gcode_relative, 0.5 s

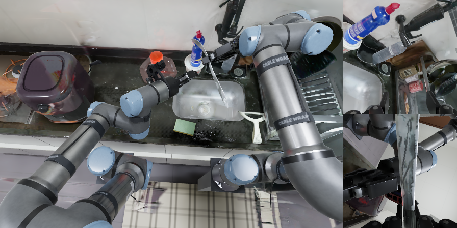R 310 -102 485, -32 91 -26, -44 11 89, 17. L 336 -63 350, 65 -64 -40, -4 -55 83, 54. Camera -125 -11 1005, 40 2 -91, 6 -100 0

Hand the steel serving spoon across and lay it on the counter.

T1 G91 G1 X0.0 Y0.0 Z-0.3 A0.0 B0.0 C0.0 S0.0
T2 G91 G1 X-86.3 Y-24.1 Z49.7 A-11.1 B-7.1 C-8.9 S54.2
